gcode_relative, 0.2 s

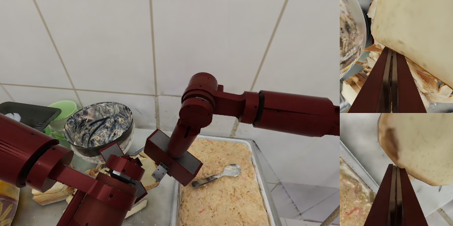R 522 18 112, 14 23 -96, 55 79 27, 0. L 518 140 108, 43 27 -86, -65 -56 -51, 0. Base. Camera 272 -2 569, 75 0 -66, 0 -100 0

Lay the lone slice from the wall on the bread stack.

T1 G91 G1 X-2.9 Y3.2 Z-0.1 A-0.1 B0.0 C2.3 S0.0
T2 G91 G1 X-5.1 Y2.6 Z1.1 A-0.1 B-0.4 C2.2 S0.0
